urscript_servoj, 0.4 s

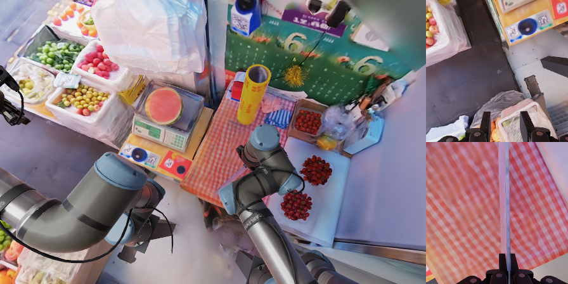R joints -42 -85 -111 -73 92 78, 390 -60 215, 0 1 -100, -50 -87 -1, 4. L joints -12 -84 -84 -101 91 100, 225 709 401, 1 0 -100, -39 -92 0, 33. Camera 127 -16 1126, 31 12 -94, 35 -94 0
servoj([-0.7331, -1.4838, -1.9336, -1.2786, 1.6037, 1.3602]) # right
rq_move(243) # right
servoj([-0.2168, -1.4639, -1.4710, -1.7566, 1.5807, 1.7492]) # left
rq_move(158) # left

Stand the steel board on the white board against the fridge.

servoj([-0.7390, -1.4601, -1.8570, -1.3780, 1.6037, 1.3542]) # right
rq_move(254) # right
rq_move(157) # left
